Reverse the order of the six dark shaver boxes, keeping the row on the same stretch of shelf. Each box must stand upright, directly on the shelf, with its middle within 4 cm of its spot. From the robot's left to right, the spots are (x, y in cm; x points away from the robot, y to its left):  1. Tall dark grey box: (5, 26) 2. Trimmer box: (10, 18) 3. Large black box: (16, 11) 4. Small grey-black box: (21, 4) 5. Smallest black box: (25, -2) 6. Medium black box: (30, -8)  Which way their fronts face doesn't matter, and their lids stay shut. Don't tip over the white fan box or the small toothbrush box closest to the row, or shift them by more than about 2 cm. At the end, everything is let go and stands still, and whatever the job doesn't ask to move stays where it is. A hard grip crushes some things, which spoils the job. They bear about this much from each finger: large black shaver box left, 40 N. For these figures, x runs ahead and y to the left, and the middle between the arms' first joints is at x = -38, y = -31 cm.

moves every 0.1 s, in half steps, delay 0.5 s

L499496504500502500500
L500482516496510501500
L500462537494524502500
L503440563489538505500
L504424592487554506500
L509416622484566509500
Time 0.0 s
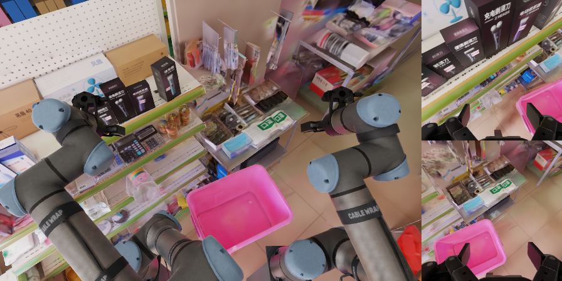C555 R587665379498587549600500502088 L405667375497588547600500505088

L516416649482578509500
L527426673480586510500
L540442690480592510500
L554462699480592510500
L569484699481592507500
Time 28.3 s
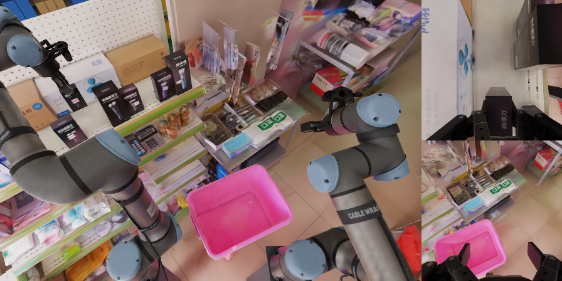C555 R587666379498587549600500502088 L361662421514598511560500420036

L699508674
L747514683
L687512629
L709516625
L685516601
L640512572
L594508547
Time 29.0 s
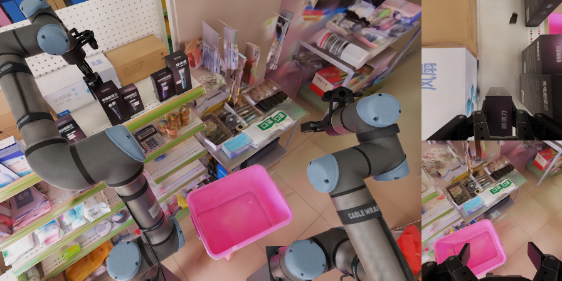C555 R587666379498587549600500502088 L381663441514598510560500420036

L552504525
L527502513
L514502506
L507502502
hold
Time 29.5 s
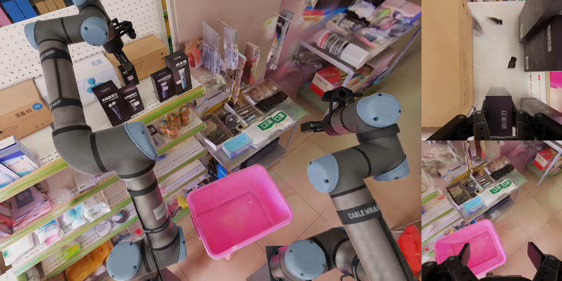C555 R587666379498587549600500502088 L410665459514598510560500420036

hold
hold
hold
hold
hold
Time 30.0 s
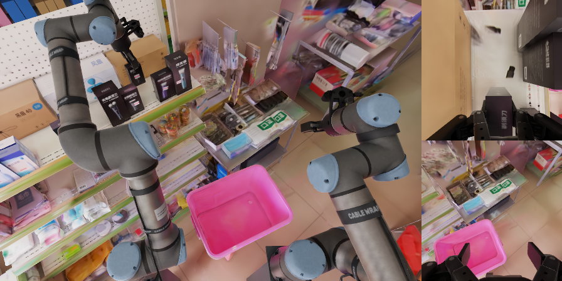C555 R587666379498587549600500502088 L414665461514598511560500420036

hold
L498496499
hold
hold
hold
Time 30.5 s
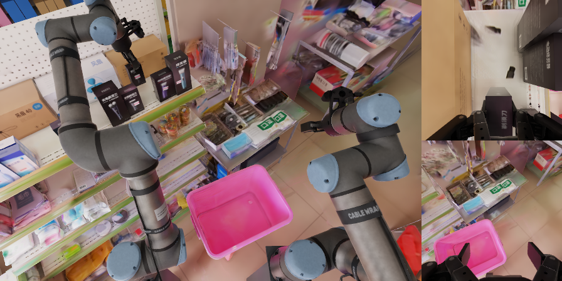C555 R587666379498587549600500502088 L413665461514598511560500420036

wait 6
L508508492
L514514484
L520518476
L523520471
L526522468
L526524466
L528524465
L527524463
L527524463
L527526463
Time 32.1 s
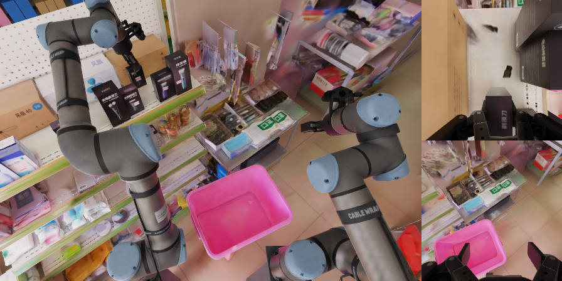C555 R587666379498587549600500502088 L415667458514598510560500420036

L527526463
L526526466
L528524465
L528524465
L528524465
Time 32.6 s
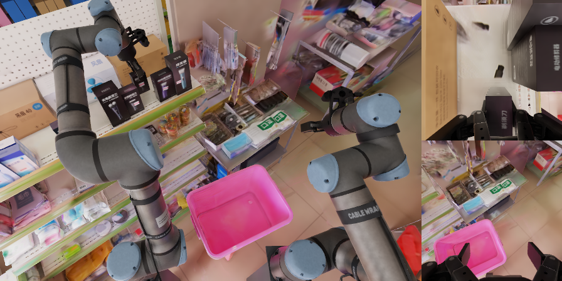C555 R587666379498587549600500502088 L419671453514598511560500420036

L527524463
L526524466
L525524468
L520522476
L514522484
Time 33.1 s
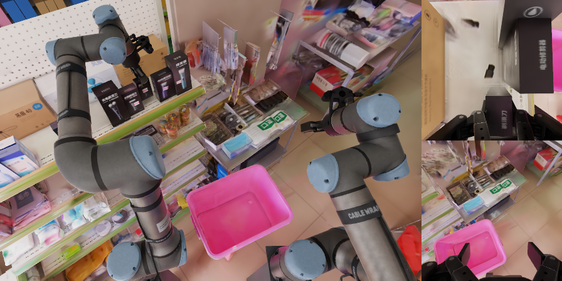C555 R587666379498587549600500502088 L423675448514598511560500420036

L509516489500500500520
L507512494500500500520
L503508497500500500520
L503506497500500500520
L502494499500500500519
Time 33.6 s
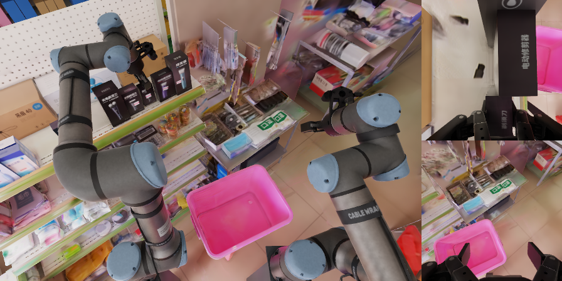C555 R587666379498587549600500502088 L426678443514598511560500420036

L502486499
L502462499
L502440499
L502412499500500500507
L502392499500500500507
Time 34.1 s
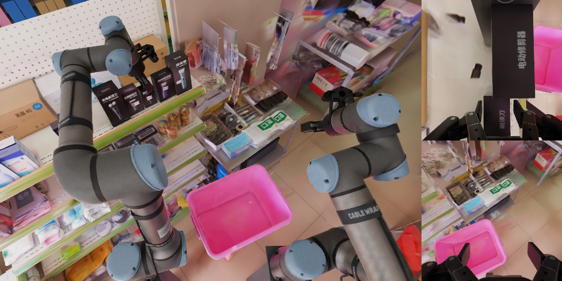C555 R587666379498587549600500502088 L427679442514598511560500420056

L520380511503500495507
L535376522506500492507
L562388537510500485500
L582398548515500479500
L587416551516502477500
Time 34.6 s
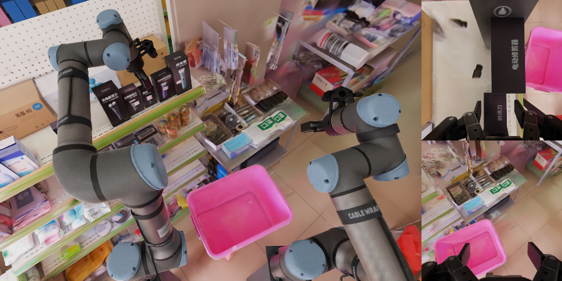C555 R587666379498587549600500502088 L427673442514598511560500420056

L587428551516502477500
L564452538512502482500
L544470525508500490500
L525484514503500495500
L512494507
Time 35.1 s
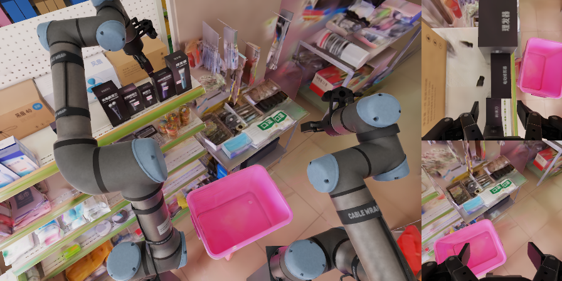C555 R587666379498587549600500502088 L434654447520597516560500420063

L507498504
L505500503
hold
hold
hold
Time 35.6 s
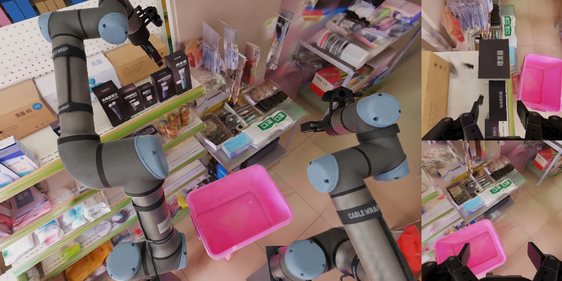C555 R587666379498587549600500502088 L442648451527594521560500420063

hold
hold
hold
L498512499
L498524501
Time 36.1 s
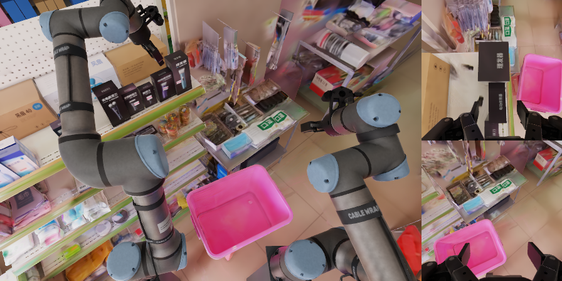C555 R587666379498587549600500502088 L443648452527594520560500420063

L500536500
L500540500
L500544500
L500546500
L502546499
L502546499502498499500
L502546499
L501548498
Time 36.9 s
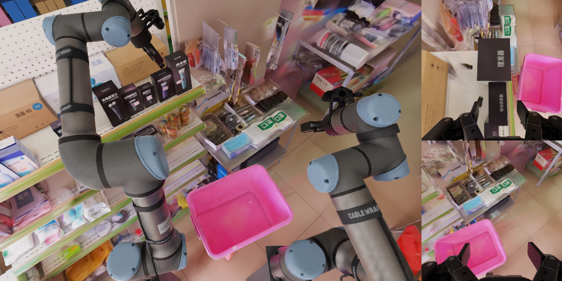C555 R587666379498587549600500502088 L443652452527594520560500420063

L501548498
L501548498
L500546500
L500546500
L500536500
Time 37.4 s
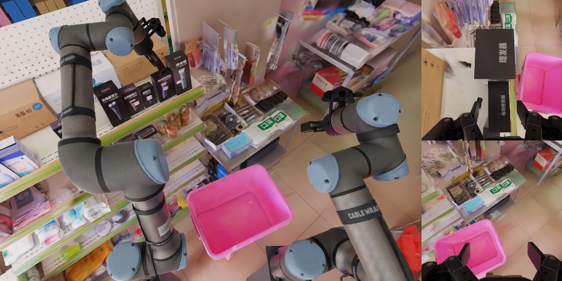C555 R587666379498587549600500502088 L443659452527594520560500420063

L500528500
L499522498
L499514498500500500460
L499510498500500500460
L500504500500500500460
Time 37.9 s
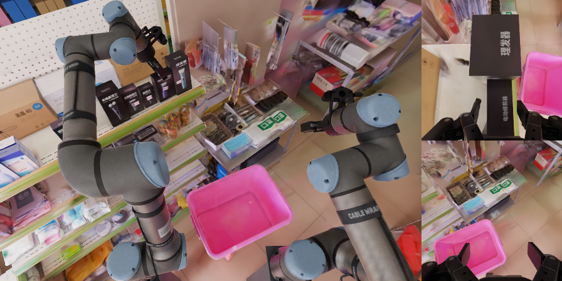C555 R587666379498587549600500502088 L443666452527594521561500420063

L500502500
L500500500500500500460
L500500500500500500461
L497494505500500500461
L492486510500500500461
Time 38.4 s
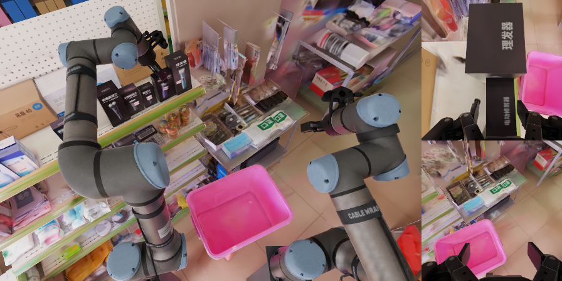C555 R587666379498587549600500502088 L443670452527594520561500420058

L480472526
L468460542
L447444562
L432430579
L410418558
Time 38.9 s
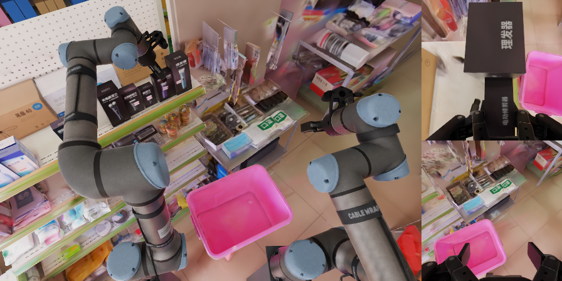C555 R587666379498587549600500502088 L443670452527594520561500420040

L394412529
L382410493
L376410465
L385418453
L395426450
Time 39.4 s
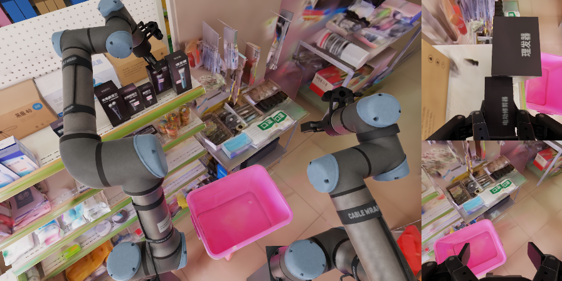C555 R587666379498587549600500502088 L436662460527594520561500420040

L425446460
L449466474
L471480485
L486490494
L493496498
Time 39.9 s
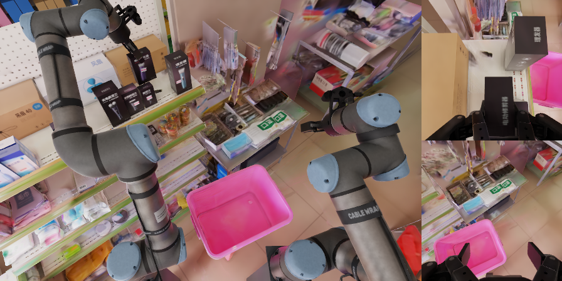C555 R587666379498587549600500502088 L419649458527594520561500420040

L496498499
hold
hold
hold
hold
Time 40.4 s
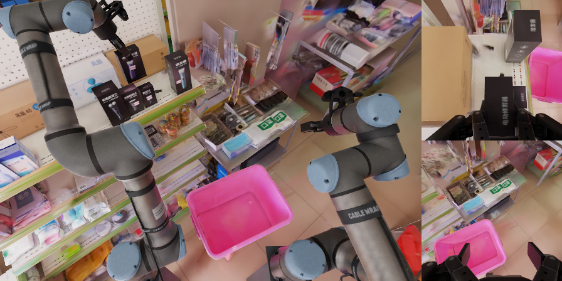C555 R587666379498587549600500502088 L413645455527594520561500420040

hold
L484504494
L439514475
L379528446
L321544406
L277560368
L317552386
L316560364
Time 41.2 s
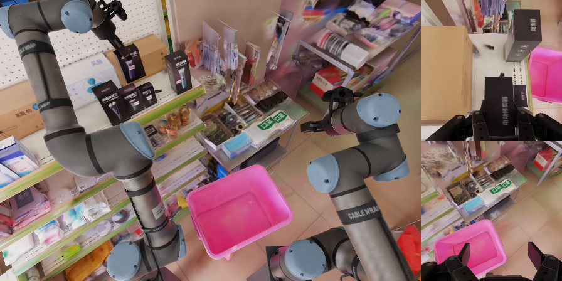C555 R587666379498587549600500502088 L412645454527594520561500420040

L329564352
L342566348
L375558368
L416542407
L453526442
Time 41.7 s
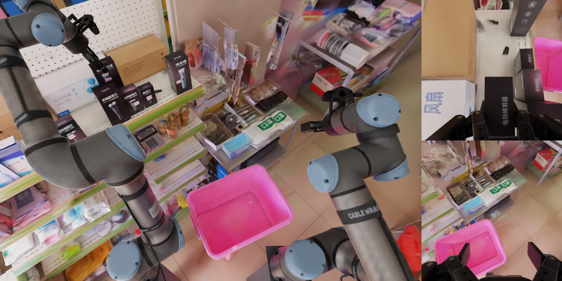C555 R587666379498587549600500502088 L387651441527594520561499421040

L477512469
L489506484
L496502493
L499500496
hold
